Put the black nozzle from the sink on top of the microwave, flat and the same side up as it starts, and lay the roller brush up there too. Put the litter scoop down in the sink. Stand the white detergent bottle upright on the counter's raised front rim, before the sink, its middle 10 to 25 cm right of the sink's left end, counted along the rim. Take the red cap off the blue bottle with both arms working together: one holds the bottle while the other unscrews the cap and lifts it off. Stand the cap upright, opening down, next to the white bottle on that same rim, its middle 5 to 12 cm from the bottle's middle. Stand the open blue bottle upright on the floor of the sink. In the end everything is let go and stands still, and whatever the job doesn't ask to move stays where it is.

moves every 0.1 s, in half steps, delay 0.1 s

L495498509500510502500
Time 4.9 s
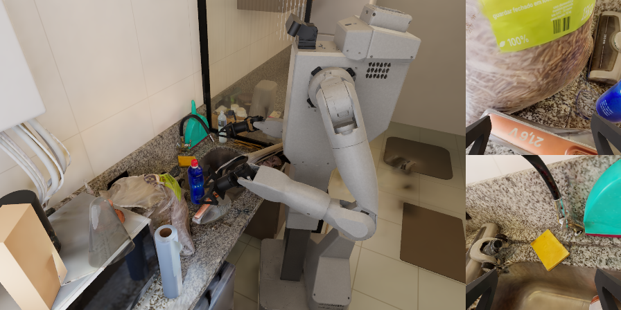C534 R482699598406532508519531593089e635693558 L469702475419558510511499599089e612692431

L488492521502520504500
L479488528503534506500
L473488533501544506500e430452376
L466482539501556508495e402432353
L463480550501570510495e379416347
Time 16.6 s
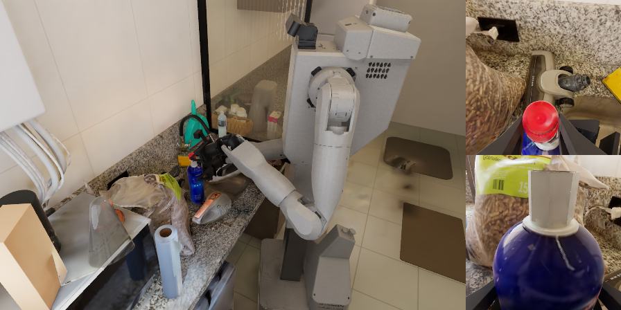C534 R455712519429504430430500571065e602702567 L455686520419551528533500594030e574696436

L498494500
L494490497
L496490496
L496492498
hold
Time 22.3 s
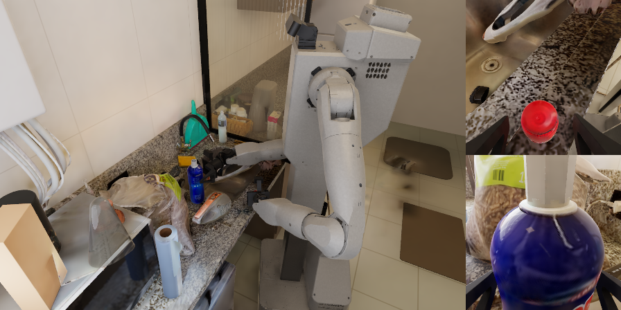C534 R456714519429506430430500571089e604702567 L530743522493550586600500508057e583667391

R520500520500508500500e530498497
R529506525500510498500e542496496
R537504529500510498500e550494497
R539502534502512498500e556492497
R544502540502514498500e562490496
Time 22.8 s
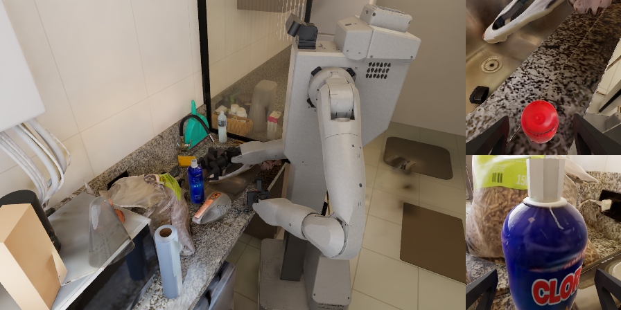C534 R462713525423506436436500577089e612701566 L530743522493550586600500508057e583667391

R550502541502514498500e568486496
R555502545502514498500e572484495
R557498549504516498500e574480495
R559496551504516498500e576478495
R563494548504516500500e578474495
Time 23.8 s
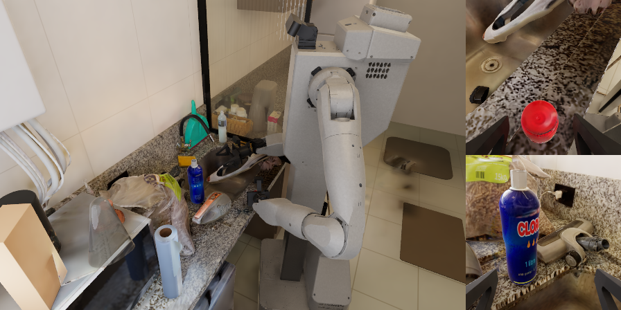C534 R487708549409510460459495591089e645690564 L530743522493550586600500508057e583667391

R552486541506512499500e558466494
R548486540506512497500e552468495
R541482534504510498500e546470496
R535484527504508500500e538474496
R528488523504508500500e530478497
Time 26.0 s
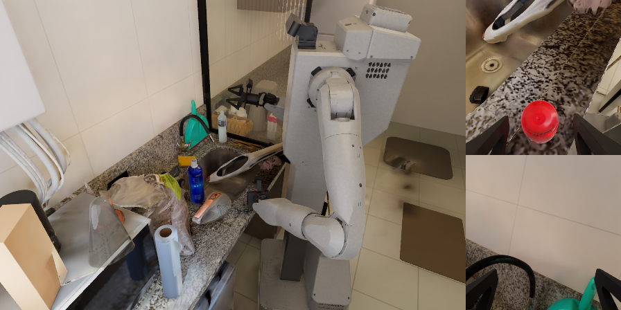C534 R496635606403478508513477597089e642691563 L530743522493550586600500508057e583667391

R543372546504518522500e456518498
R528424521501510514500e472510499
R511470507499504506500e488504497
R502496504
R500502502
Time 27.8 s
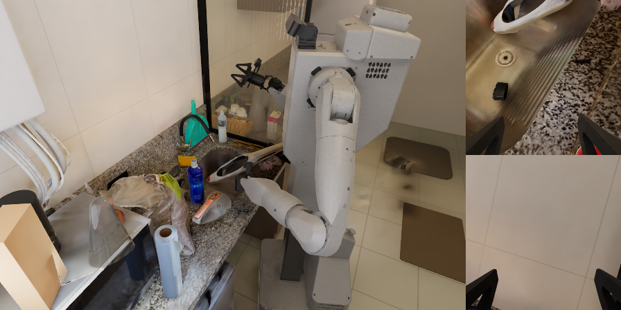C534 R502616612407467516524478595089e634695563 L516736532494571570600505503066e568674401

L438544550472502503500
L418556568464506505500
L400570588456510506500e379552640
L396584594454514506500e366540657
L398600590450516503500e360524672
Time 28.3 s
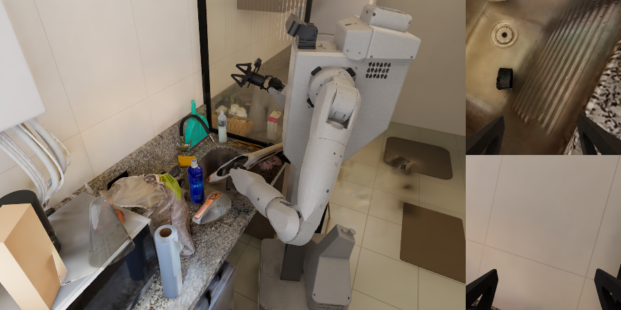C534 R502616612407467516524478595089e634695563 L503752542496588548600506497066e552683420

L396614586444518499500e355510689
L395618578443514495500e364500700
L392624573443512493500e376492715
L401620558447508491500e397488707
L408616545451504489500e419484703
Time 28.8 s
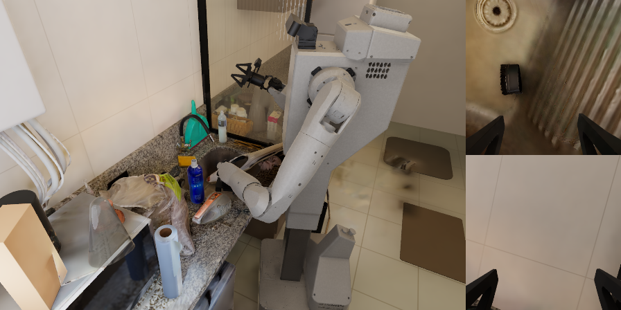C534 R502616612407467516524478595089e634695563 L491773553503598522599499488066e534686447

L419604532459500488500e439484683
L425592519467498489500e457484665
L439574512475498490500e473486635
L454556506483496492500e486488604
L472536505491496495500e495492569
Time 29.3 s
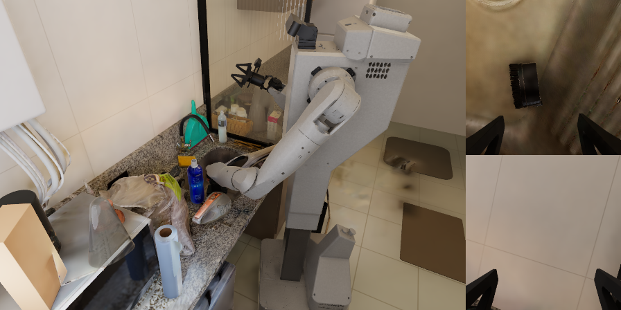C534 R502616612407467516524478595089e634695563 L479791554511599501599489490066e526684472

L488520503
L496508500
L498504496
L500502496
hold
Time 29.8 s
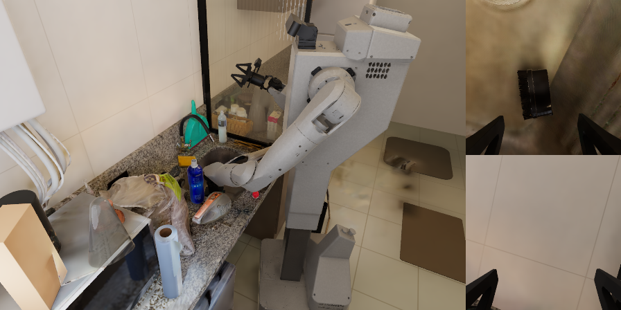C534 R502616612407467516524478595089e634695563 L478793556512599500599488491066e526684480

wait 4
L498512498500496498492
L496526496500490496492
L495540494498490498488
L500544502500492498493
L513542511
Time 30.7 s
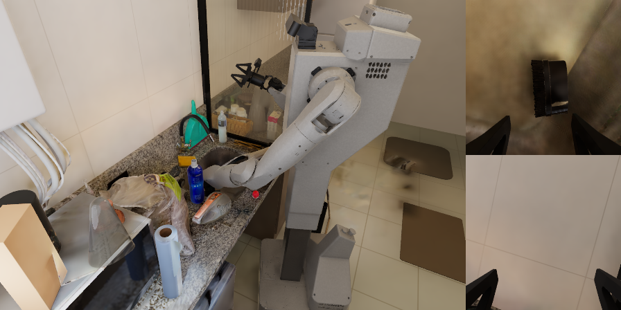C534 R502616612407467516524478595089e634695563 L473799552512599500599488497050e527683485

L519538510
L513526507
L508522503
L512522499498500502460
L514520497498500502460
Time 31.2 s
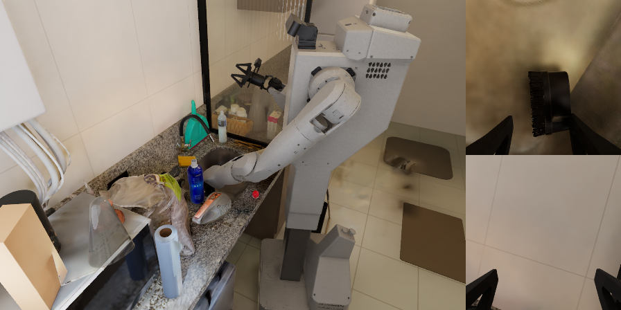C534 R502616612407467516524478595089e634695563 L475802557516599502599484498037e528682494

L513522487498502504464e512508501
L516520482496502502483
L500500500500500500500
L500500500500500500500
L502504496
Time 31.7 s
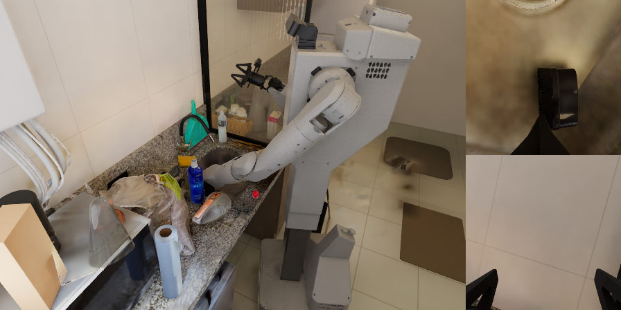C534 R502616612407467516524478595089e634695563 L474801558514599503599486498000e528682494

L501506494
L502502498
hold
L504496498500500500516
L504490500500500500516
L508486497500498500540
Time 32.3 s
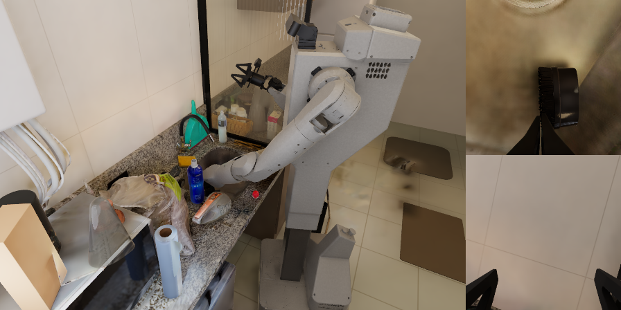C534 R502616612407467516524478595089e634695563 L474800557513599503599487499014e528683492

L512484503502494502529
L519488508504492504530
L523498508504492504516
L522504504504494502515
L519502506504494500508
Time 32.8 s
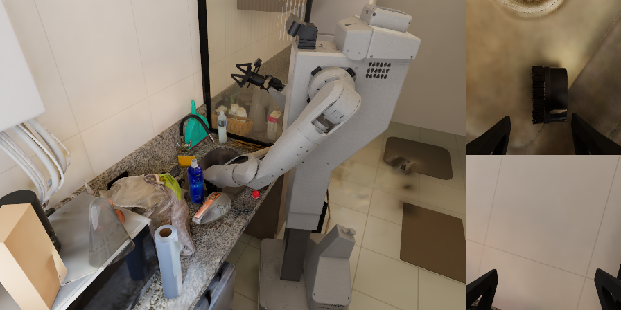C534 R502616612407467516524478595089e634695563 L477798558510599506599490503058e529685485

L510500503
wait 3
L500498504
hold
hold
L502504500
L502506502
L502510502
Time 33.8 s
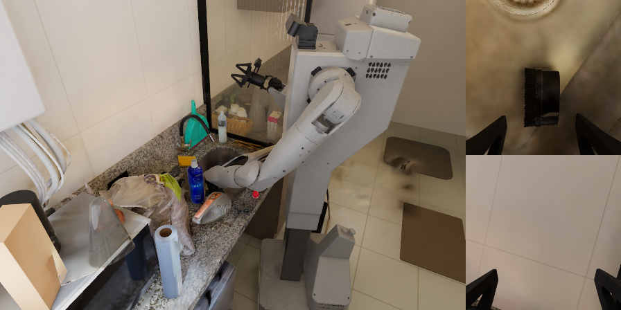C534 R502616612407467516524478595089e634695563 L478798559510599507599489505062e531686484

L502512502500502500500
L504516504
L507518505500504500500
L507518505500504500496
L505516506
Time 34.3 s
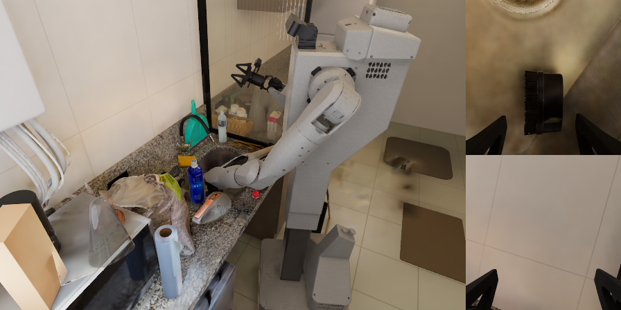C534 R502616612407467516524478595089e634695563 L478802559510599507599489504061e531686487

L504514504500500500494
L504514504
L504512502
L502510502
L502506502
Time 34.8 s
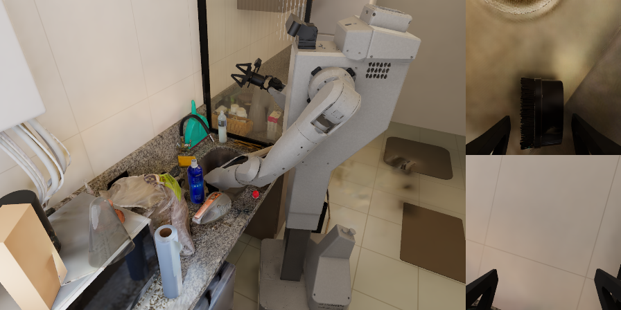C534 R502616612407467516524478595089e634695563 L478805559510599507599489504055e532686491

L502506502
L500504502500502500460
L500502502500502500460
L500500502500500500460
L500500502500500500467
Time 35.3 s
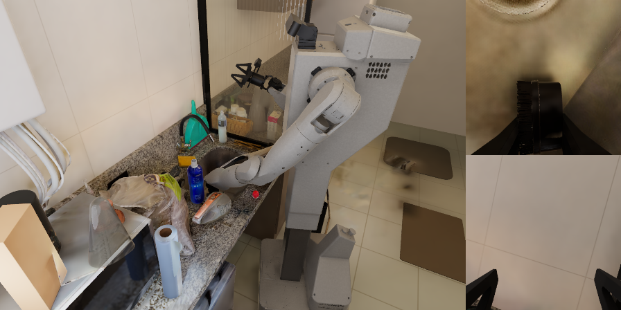C534 R502616612407467516524478595089e634695563 L479805559511599507599489504035e532686492

L498500500500500500467
L500500500500500500467
L498488500
L498478500
L498464502
L495460494
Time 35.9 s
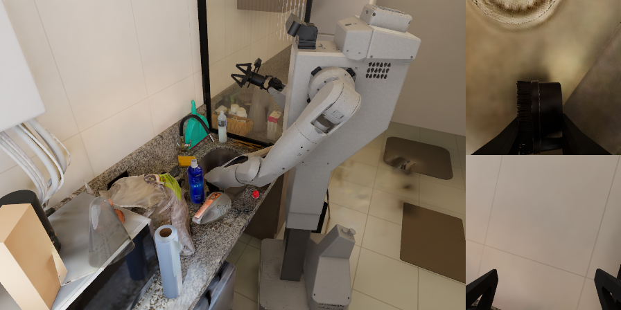C534 R502616612407467516524478595089e634695563 L479802561511599508599489504035e532686489

L493464491
L493470491
L495476494
L496480498
L494488499
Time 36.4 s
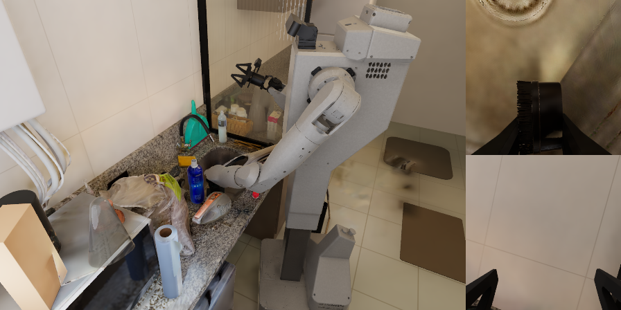C534 R502616612407467516524478595089e634695563 L480795560512599508599488504035e531686482

L494494499
L496498496
L496498496
L496498496
L496498498
hold
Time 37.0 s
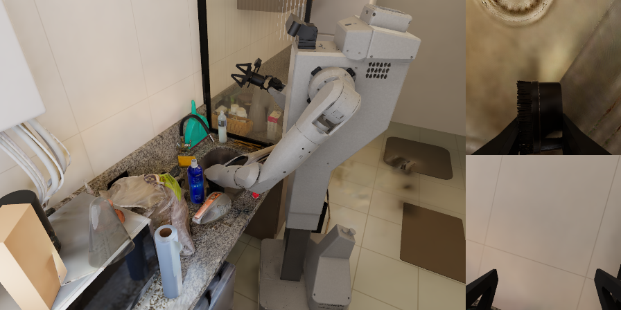C534 R502616612407467516524478595089e634695563 L479795560511599507599488504035e530686481

hold
hold
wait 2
L504488498502504502490
L507476493502506504490
L512460483505510506490
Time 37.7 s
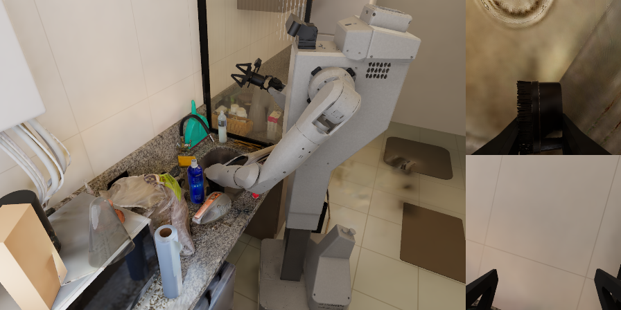C534 R502616612407467516524478595089e634695563 L480792561510599509599490502035e530686476

L515450472507512507490
L522424460511516507490
L525404449513520509490
L529376441513524511490e492470354
L526354435515526513490e490456350
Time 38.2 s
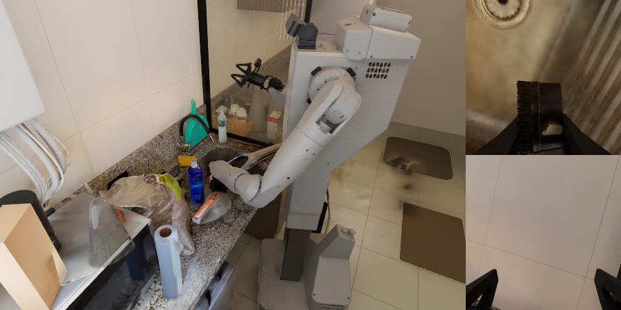C534 R502616612407467516524478595089e634695563 L486774554506599516599496487035e528683454

L526336433513528511490e480442353
L523322429511530511490e473428360
L515312424509528509490e465414369
L508310419505526508490e464406379
L497320404498520504490e465400387
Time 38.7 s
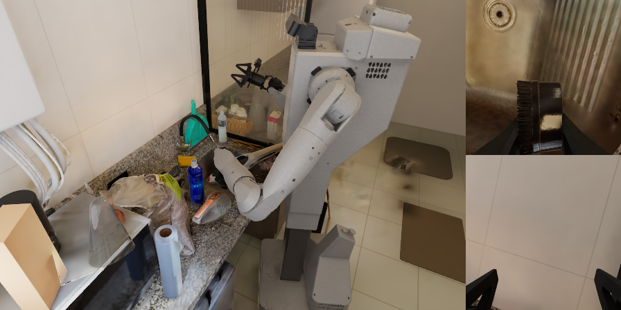C534 R502616612407467516524478595089e634695563 L492740542505597522594502467035e524671429

L486332395494516503490e470396394
L467354387492510501490e479398404
L455370384490504499490
L449386384490500497490
L449396384489498495490
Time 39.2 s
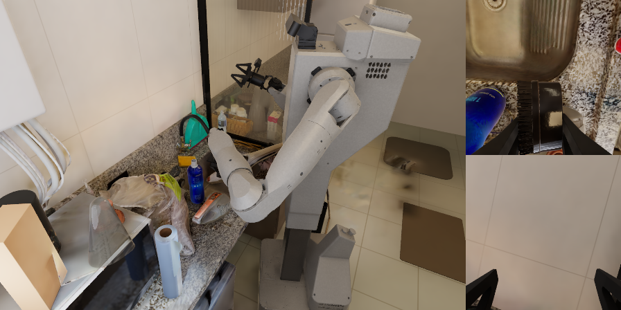C534 R502616612407467516524478595089e634695563 L486706516510598515591497459035e519649407

L447402383491496495490
L445402383492494497490
L440406377492492499490
L440410377492490499490
L436418374494490499490
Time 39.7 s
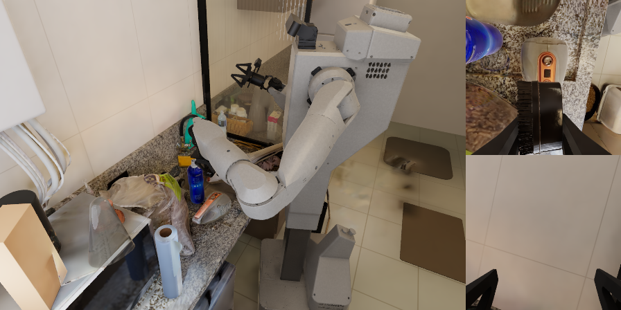C534 R502616612407467516524478595089e634695563 L475682489514599508592490462035e523630392

L429426370494488501490e531422451
L425438369494488503490e532430455
L418438359494488503490e532438461
L408442352497486506490
L408452358499486508490
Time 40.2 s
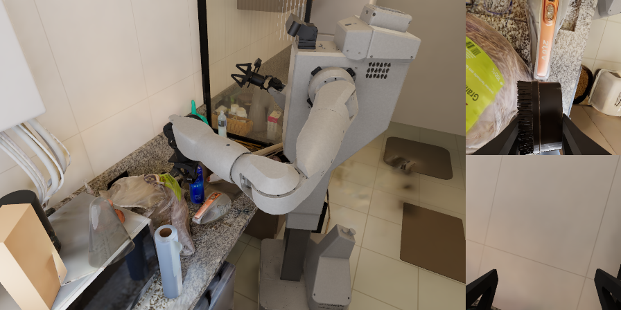C534 R502616612407467516524478595089e634695563 L457668457512599504595490470035e530617383

L417470367501488506490
L419478371501488506490
L423490383500490504490
L425498391500492502490
L433512412500494500490
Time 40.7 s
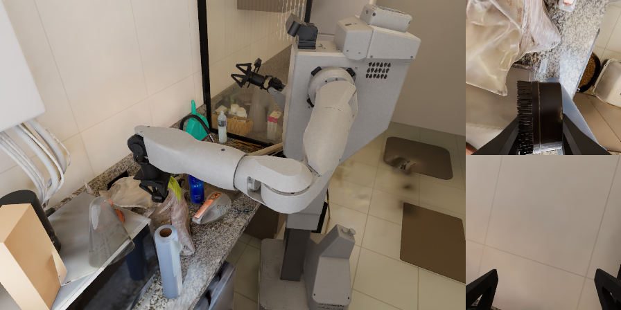C534 R502616612407467516524478595089e634695563 L438664426508600505597493478035e532613380

L439522427498496498490e470494519
L451532448498498496490e466494521
L456528464500498496490
L464518479
L474522484500500496490
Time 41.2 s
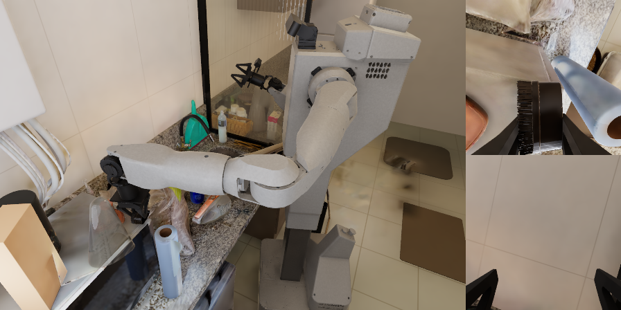C534 R502616612407467516524478595089e634695563 L426670412511599503598490481035e526613384

L487514493500500498521
L494508501500500500521
L500504500500500500519
hold
hold
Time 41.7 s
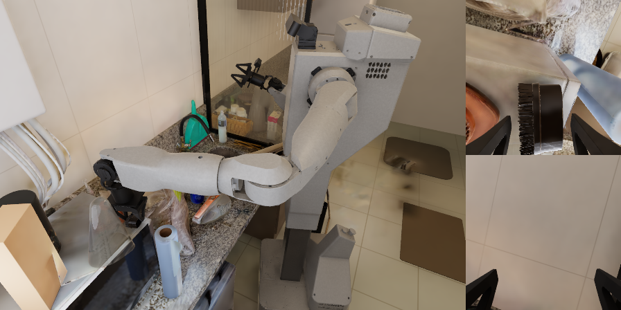C534 R502616612407467516524478595089e634695563 L424671411511599503598489481053e524613385

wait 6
L501478506502502502500
L499456510503502506500
L511434529507506509500
L520412546509512513500
L552428579513520507500
L576456605512526501500
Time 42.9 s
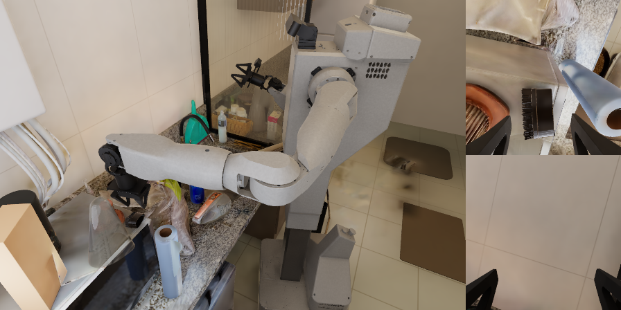C534 R502616612407467516524478595089e634695563 L428657421505600508596498473053e528610383

L594492620512530495500e528486481
L602516621509530491500e519492488
L602526621509530489500
L596520621509532489500
L600532621509534487500
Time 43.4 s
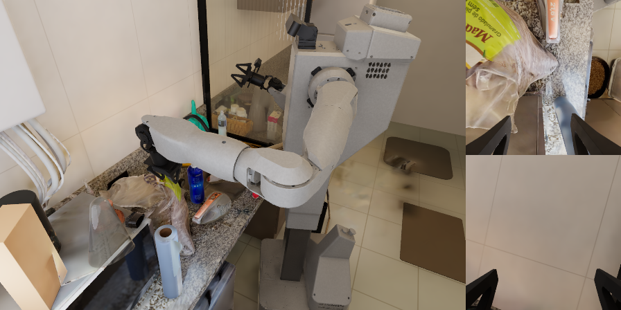C534 R502616612407467516524478595089e634695563 L452658450514598514586495449053e532609380

L602542621509534485500
L606548624509536485500
L602548621509536487500
L600548623511536487500
L600550623513538487500
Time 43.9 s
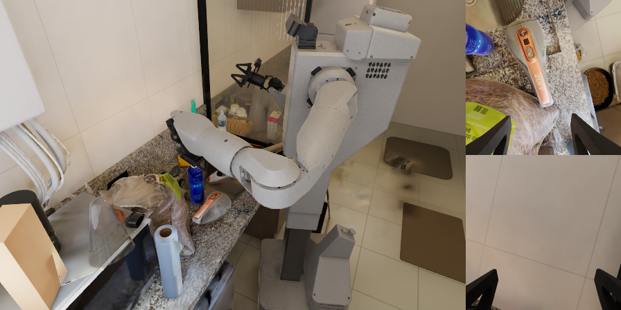C534 R502616612407467516524478595089e634695563 L475668479528595515567492426053e526614385

L600556623515542489500
L598558623515542491500e445536555
L596560621517542490500e442540564
L592556622519544492500
L588556624522542496500
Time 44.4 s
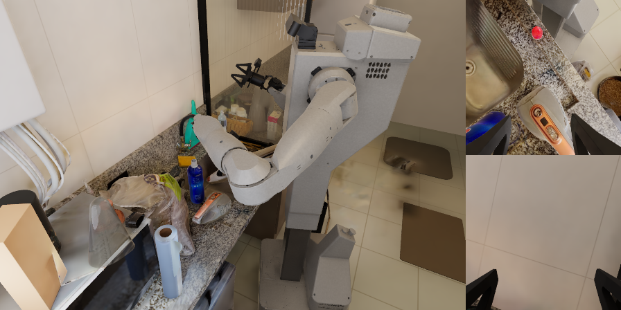C534 R502616612407467516524478595089e634695563 L497683508540590516537500407053e514625398

L594562622522542496500
L602566621524542494496
L600566621524540494500
L598566619524538496500e489602597
L598568617526536498500e504610600
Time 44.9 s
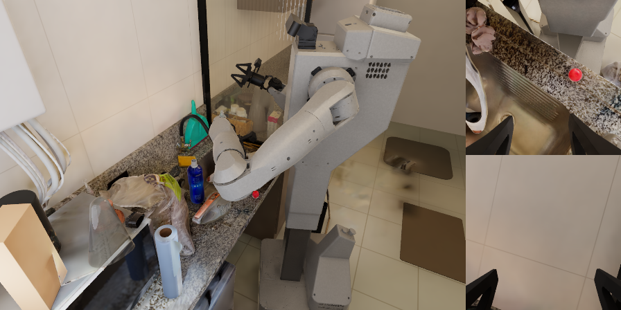C534 R502616612407467516524478595089e634695563 L519698536547586518504519402050e506641419

L610574622528538497500e516614603
L618580621528540497500e522610608
L624580617528540499500e531604610
L625578613526540502500e540600609
L624576601524538504500
